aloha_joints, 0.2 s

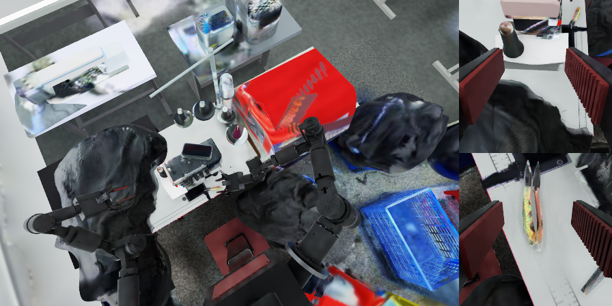R joints -43 48 16 -102 41 32 28, 399 -99 50, 26 55 -80, 91 -42 0, 62. L joints 11 87 -135 -73 -19 136 66, 555 286 357, 3 -65 -76, -100 -5 0, 56. Camera 231 -78 1467, 21 -13 -97, -51 -86 0
[0.196, 1.524, -2.352, -1.282, -0.330, 2.374, 1.152, 0.65, -0.752, 0.835, 0.282, -1.787, 0.718, 0.556, 0.488, 0.72]

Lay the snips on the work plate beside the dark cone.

[0.196, 1.524, -2.352, -1.282, -0.330, 2.374, 1.152, 0.66, -0.787, 0.870, 0.287, -1.740, 0.689, 0.535, 0.483, 0.72]
